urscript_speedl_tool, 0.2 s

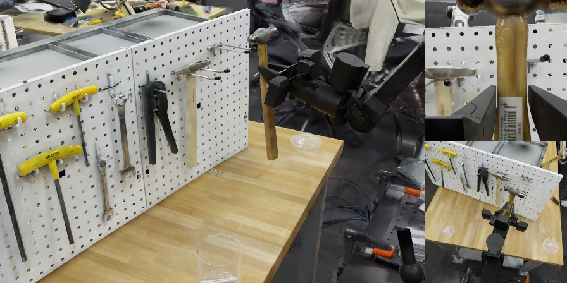R 117 401 1052, -78 -22 58, 59 3 80, 19. Camera 731, 0 49 87, 100 0 0

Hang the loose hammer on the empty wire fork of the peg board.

speedl(in_tool([-0.011, 0.090, 0.081, 0.04, 0.18, 0.00]), a=5)
rq_move(255)
